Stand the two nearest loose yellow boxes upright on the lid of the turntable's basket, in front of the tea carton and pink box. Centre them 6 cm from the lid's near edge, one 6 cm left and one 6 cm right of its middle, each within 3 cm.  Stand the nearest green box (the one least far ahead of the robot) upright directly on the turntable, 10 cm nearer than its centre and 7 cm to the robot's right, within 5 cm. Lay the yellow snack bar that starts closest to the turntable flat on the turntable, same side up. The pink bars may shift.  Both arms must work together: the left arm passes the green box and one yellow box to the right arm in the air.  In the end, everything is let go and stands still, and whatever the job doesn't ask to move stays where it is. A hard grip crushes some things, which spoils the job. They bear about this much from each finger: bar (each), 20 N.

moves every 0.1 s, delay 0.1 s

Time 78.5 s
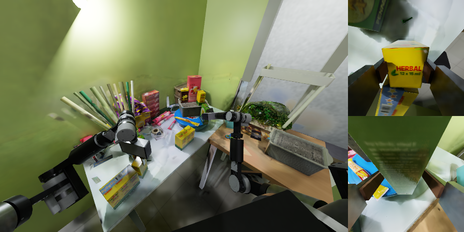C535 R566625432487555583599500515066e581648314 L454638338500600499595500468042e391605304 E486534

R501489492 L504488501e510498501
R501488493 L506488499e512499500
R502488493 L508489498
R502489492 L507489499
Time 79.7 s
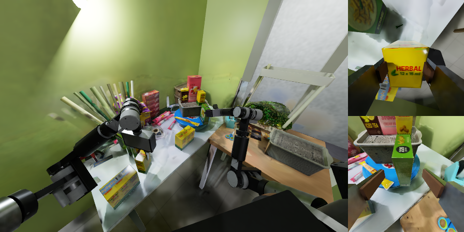C535 R568613423487555583599500515066e580644318 L461625337500600499595500468042e400598307 E486534

hold
L500499500500499500500e499500500
L500498501500495499500e499499500
L500497503499490498500e498497501
L500495505498485498500e498495502
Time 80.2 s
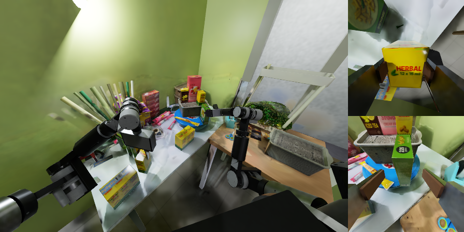C535 R568613423487555583599500515066e580644318 L462625337501600499596499473042e400598307 E486534

L499493506498482498500e498493502
L500491507497479497500e497492503
L500490508496476497500e497490503
L499489508496474497500e496490503
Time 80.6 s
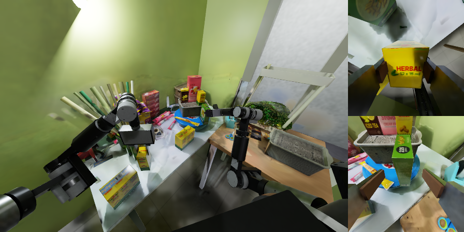C535 R568613423487555583599500515066e580644318 L462622340506600496600494504042e399595308 E486534

L499488508495473497500e496490503
L500487508494472497500e496489503
L501487508494472497500e496489503
L500487508494474497500e496490502
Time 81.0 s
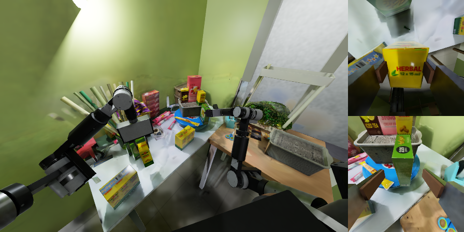C535 R568613423487555583599500515066e580644318 L462617343513599491588492546042e397590309 E486534

L500486507494475497500e497490502
L501487507493476498500e497490502
L501488506493478498500e498490502
L501489505495482498500e497493501
